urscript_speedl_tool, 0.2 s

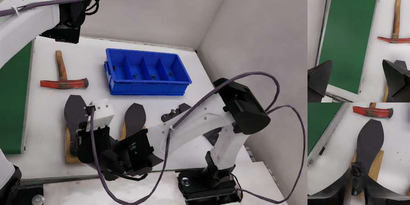R -23 589 416, -52 26 81, 84 0 54, 15. L -174 407 565, -50 57 65, 86 27 43, 87. Camera 715, 22 69 69, 95 -30 0

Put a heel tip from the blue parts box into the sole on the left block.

speedl(in_tool([-0.024, -0.002, 0.002, 0.00, 0.00, 0.00]), a=5) # right
rq_move(255) # right
speedl(in_tool([0.000, 0.000, 0.000, 0.00, 0.00, 0.00]), a=5) # left
rq_move(0) # left
